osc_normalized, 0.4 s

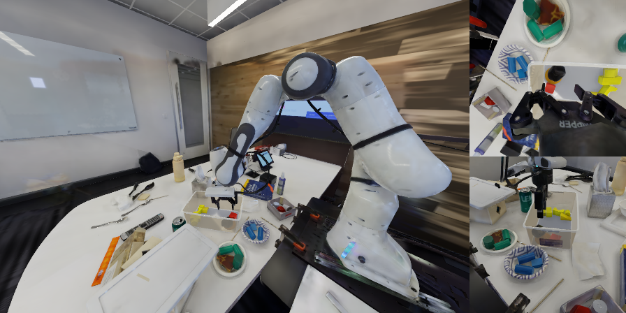R 510 125 125, -10 -8 -99, 83 55 -13, 76. Camera 81 547 649, 63 -70 -34, -74 -68 3

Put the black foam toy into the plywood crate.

[-0.056, 0.015, -0.297, 0.000, 0.000, 0.000, -0.73]
